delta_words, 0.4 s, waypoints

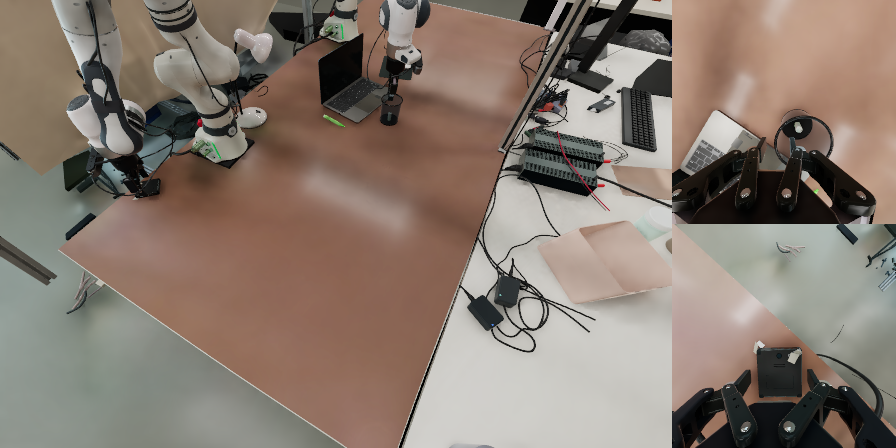R -720 856 760, 0 100 0, -25 0 97, 87. L 220 780 1191, -1 100 1, -7 1 -100, 40. Camera 878, -1 83 56, 100 2 0

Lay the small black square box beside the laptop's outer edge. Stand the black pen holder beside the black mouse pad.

R right 2 down 14 away 1 tipaway 0 L right 3 down 9 tipaway 0 close 1
